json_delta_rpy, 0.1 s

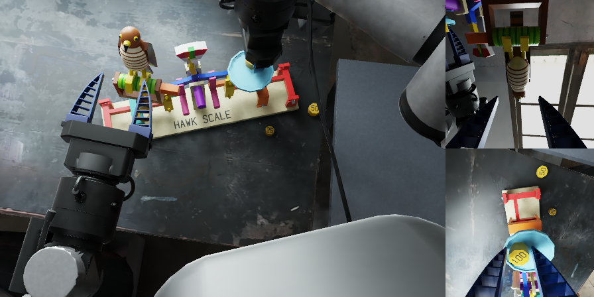R 486 -133 144, 0 -1 -100, -99 12 0, 37. L 436 88 251, 92 -40 -1, 40 92 2, 60. Camera 126 7 869, 28 -7 -96, -23 -97 0

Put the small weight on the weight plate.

{"right": {"grip": 0.42}, "left": {"grip": 0.60}}
